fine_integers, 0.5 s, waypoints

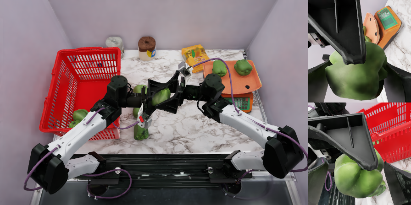R 229 24 318, 9 99 7, 93 -6 -37, 101. L 235 8 310, 1 -99 -13, -28 13 -95, 84. Camera -159 45 959, 49 0 -87, 0 -100 0
22897,2376,31819,-13549,-8279,-10249,10143,23545,777,30980,3271,-22196,19415,8350

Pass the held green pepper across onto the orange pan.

22700,2547,30965,-13474,-8309,-10324,10182,23598,857,30980,3381,-22286,19447,4276
